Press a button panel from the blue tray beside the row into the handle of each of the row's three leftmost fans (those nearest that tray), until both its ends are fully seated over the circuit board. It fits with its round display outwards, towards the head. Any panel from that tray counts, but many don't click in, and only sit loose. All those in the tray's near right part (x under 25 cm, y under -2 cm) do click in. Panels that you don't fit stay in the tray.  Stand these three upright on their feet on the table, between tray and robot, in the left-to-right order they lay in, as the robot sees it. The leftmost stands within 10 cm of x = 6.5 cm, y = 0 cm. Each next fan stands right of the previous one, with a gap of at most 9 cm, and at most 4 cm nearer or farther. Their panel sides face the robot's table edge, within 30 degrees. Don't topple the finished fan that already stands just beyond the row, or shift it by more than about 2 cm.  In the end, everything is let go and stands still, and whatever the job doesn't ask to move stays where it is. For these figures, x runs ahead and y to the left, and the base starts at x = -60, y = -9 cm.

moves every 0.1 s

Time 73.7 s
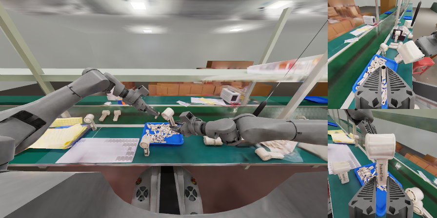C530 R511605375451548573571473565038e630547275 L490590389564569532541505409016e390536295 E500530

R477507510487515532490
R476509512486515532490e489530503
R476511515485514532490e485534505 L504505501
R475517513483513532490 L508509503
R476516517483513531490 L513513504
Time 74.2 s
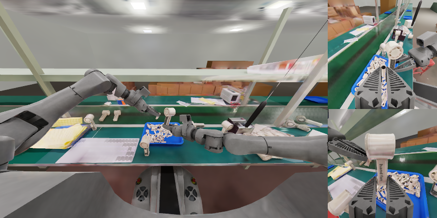C530 R500610383446540574584534543038e623561277 L492592390565569532540505409016e391537296 E500530

R475514521483513531490 L514516506
R478512520485511528490 L513515506
R481510517488509524490 L512513505
R490504510494505513490 L506508503
R497499504499502504490 L502504501e500497502
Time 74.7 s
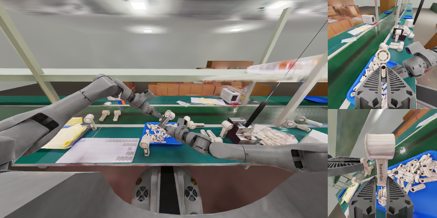C530 R492616390443535574569570520038e614572280 L497597392565569532540504409016e394540299 E500530

R500496503 L500503501
R501496503 L499499502
R501496504
R501496504
R500497502
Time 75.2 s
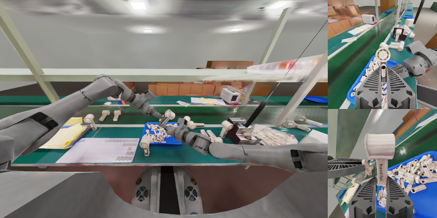C530 R492615390443534575568570520038e614572280 L497597392564569532540505409016e394539299 E500530

R500498501
hold
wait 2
L501503500500501501490
L501505501
L501502502
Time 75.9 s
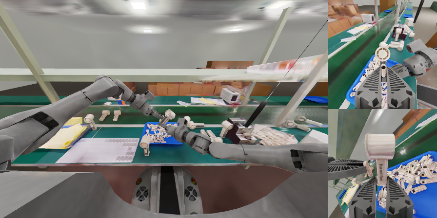C530 R492615390443534575568570520038e614572280 L497599392564570531540505408016e394539300 E500530

L501503502501500500490
L502505502
L501505502
L502505502
L503506503
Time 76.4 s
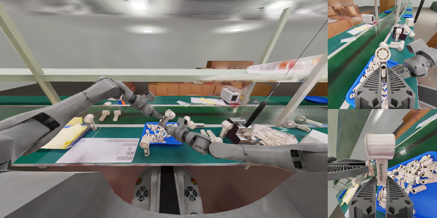C530 R492615390443534575568570520038e614572280 L498599393565569532540505408016e394540300 E500530

L503505503
L503504502
L503504502
L503504502
L503504502
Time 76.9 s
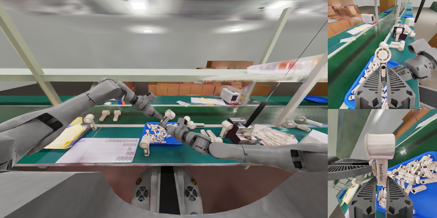C530 R492615390443534575568570520038e614572280 L500601394565569532540505408016e395541301 E500530

L502504502
L502504502
L503504502
L503505502
L503505501
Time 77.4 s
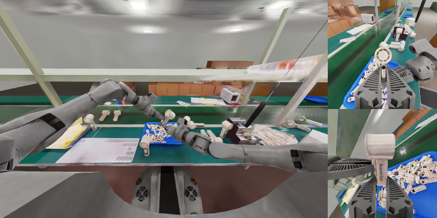C530 R492615390443534575568570520038e614572280 L501602394565569532540505408016e396542302 E500530

L502505501
L502505502
L500500500
L500500500
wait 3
L499501500500500500514
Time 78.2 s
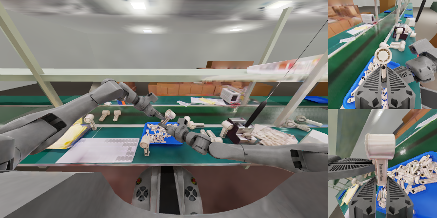C530 R492615391443534575568570520038e614572280 L502602395565569532540505408016e397542302 E500530

L499500499500500500508
L499500499500500500506
hold
L497498497
L494494496
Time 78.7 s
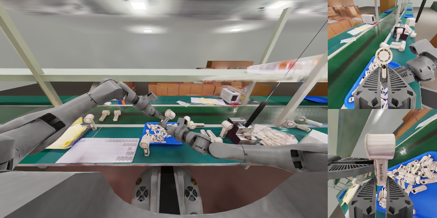C530 R492615390443534575568570520038e614572280 L501601395565569533540506408023e396541301 E500530

L492496495
L491500495
L495502496499500500477
L499501497499500500477
L501501497499501500495
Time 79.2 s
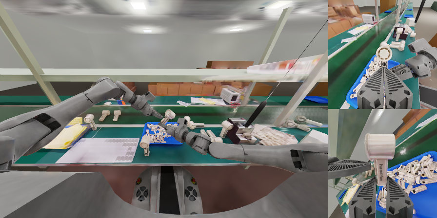C530 R492615390443534575568570520038e614572280 L498600394565569532540505408000e395540300 E500530

L501501498
hold
hold
L502502500
L504504501
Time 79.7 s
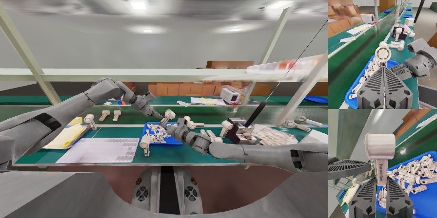C530 R492615390443534575568570520038e614572280 L499601393565569531539505408000e395541300 E500530

L505506503
L505507503
L504506503
L503506503
L501505502
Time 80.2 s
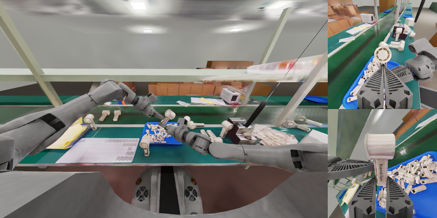C530 R492615391443534575568570520038e614572280 L501602394565569531539505408000e396542301 E500530

L500503501
L494497499
L489492497
L492494497
L497500497
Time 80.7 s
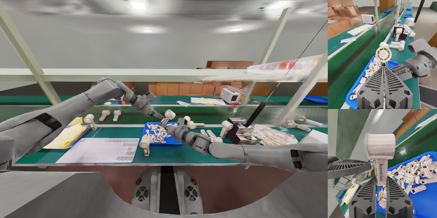C530 R492615391443534575568570520038e614572280 L499600394565569532539506408000e395541300 E500530

L499501498
L499502498
L499502498
L499501498
L499501499
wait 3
L493494497
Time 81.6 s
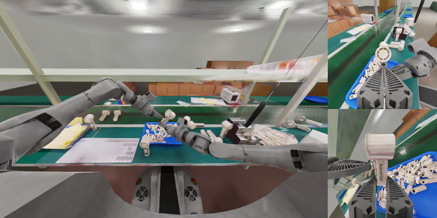C530 R492615391443534575568570520038e615572280 L498600393565569531539505408000e394540300 E500530

L487487494
R500503493504493497490 L479477493501499500530
R500506485508487494490 L474472491501499500530
R505514480510484491490 L469469489500499501520
R505515477512481490490 L467467487
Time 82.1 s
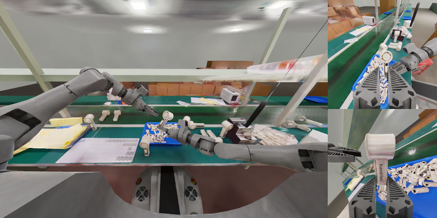C530 R490616382431530566567561543038e618569278 L487587388565569532540504408028e388533293 E500530

R507516477513480489490 L470468490
R507516478513480489490 L474473492
R506516478513480489490 L486485496
R506515478513480489490 L495495499
R506514478513480490490
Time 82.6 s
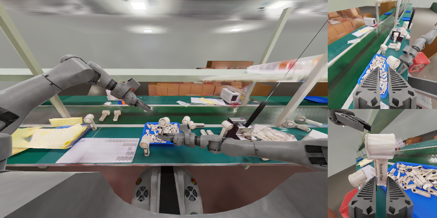C530 R491623368415530542551533579038e620564278 L479578385564570532540505409029e385527287 E500530

R505514478513481490490
R503515477514480489490
R501515475514478489490
R500517479512481491490e493506508
R498517483510485493490e491509506
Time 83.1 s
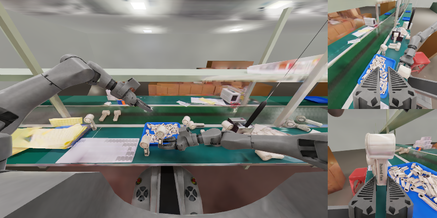C530 R492632354410540518521504598038e618565283 L479578385564570532540505409029e384527287 E500530

R494523486505491496490
R491523491503495499490
R489523494
R489525493
R493516496
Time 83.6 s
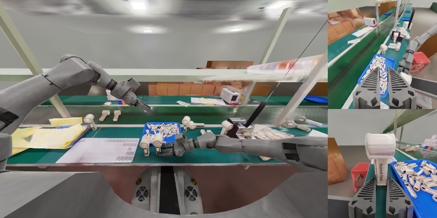C530 R488644351410541513514500599038e613570284 L479578385564570532540505409029e384527287 E500530

R497506498
hold
hold
hold
hold
hold
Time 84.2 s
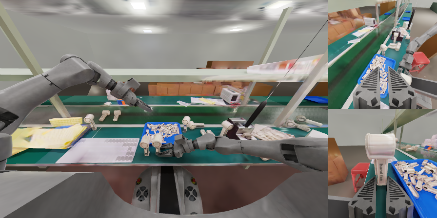C530 R488645350410541513514500599038e612571284 L479578385564570532540505409029e384527287 E500530

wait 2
R500502500
R500505499
R500505499
R500504499
R500503500
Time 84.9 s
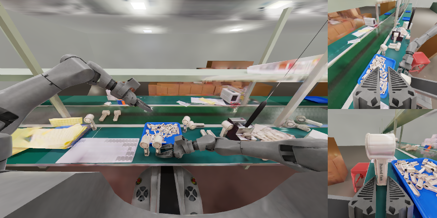C530 R488646350410541513514500599038e612572284 L479578385564570532540505409029e384527287 E500530

R500504500
R500504499
R500503498
R500503498
R500504498
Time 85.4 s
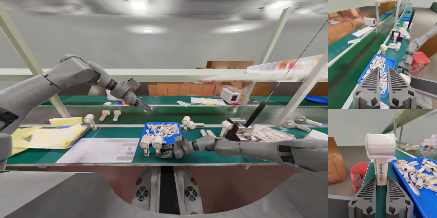C530 R488647351410540514515499599038e611573284 L479578385564570532540505409029e384527287 E500530

R500500500
hold
hold
hold
hold
